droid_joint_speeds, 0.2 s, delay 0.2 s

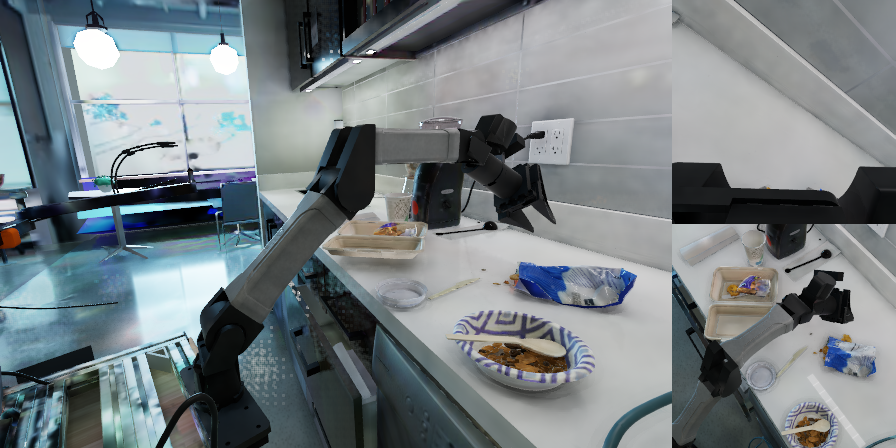R joints -9 137 136 -32 12 -32, 619 -160 107, 77 -33 -54, 1 -85 53, 43. Camera -103 -444 283, 58 78 -23, 80 -60 -4

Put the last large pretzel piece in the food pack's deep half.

[-0.01, 0.12, 0.07, -0.05, 0.01, 0.02, 0.41]
